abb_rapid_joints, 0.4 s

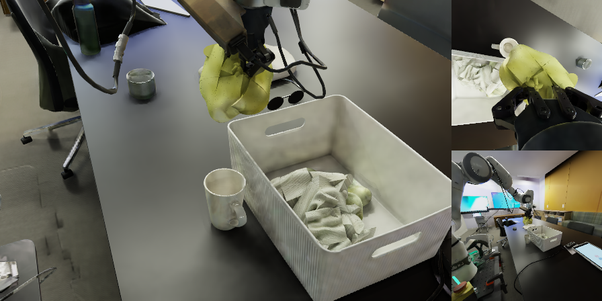R joints 4 23 22 -97 9 126 4, 612 326 310, 0 30 -95, -26 92 29, 35. Camera 329 -349 695, 28 74 -61, 93 -36 0
MoveAbsJ [4.4,23.1,21.9,-97.2,8.9,126.2,3.7], vmax, fine, tool0;
g_MoveTo 35.2;

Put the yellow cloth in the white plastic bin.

MoveAbsJ [5.4,27.8,17.6,-89.2,2.4,122.8,7.9], vmax, fine, tool0;
g_MoveTo 0.1;
